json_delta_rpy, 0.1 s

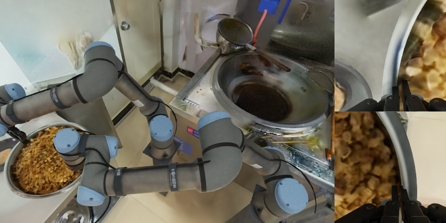R -358 487 138, -5 20 -98, 9 -98 -20, 4. L -403 828 150, 0 -16 -99, 16 -97 15, 5. Camera -443 -9 963, 54 33 -77, 53 -85 0

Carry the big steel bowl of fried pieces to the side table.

{"right": {"position": {"x": 0.2, "y": 1.1, "z": -1.8}, "grip": 0.00}, "left": {"position": {"x": 0.7, "y": 1.3, "z": -1.2}, "grip": 0.00}}
